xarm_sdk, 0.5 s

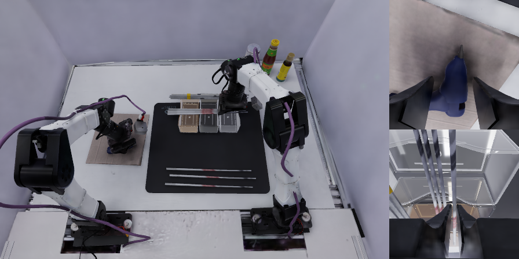R 400 -134 81, -3 4 -100, -100 4 3, 6. L 299 262 22, 6 -33 -94, -97 -25 2, 53. Camera -98 -26 857, 48 0 -88, -4 -100 -2
right.set_servo_cartesian([400.5, -133.7, 81.4, 178.0, 2.2, -92.4])
right.set_gripper_position(59)
left.set_servo_cartesian([299.4, 262.4, 21.8, 178.6, -19.6, -74.8])
left.set_gripper_position(513)

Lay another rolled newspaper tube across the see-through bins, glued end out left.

right.set_servo_cartesian([408.1, -130.4, 72.9, 179.3, 2.3, -92.4])
right.set_gripper_position(33)
left.set_servo_cartesian([298.8, 270.3, 69.8, 178.7, -19.6, -74.8])
left.set_gripper_position(518)
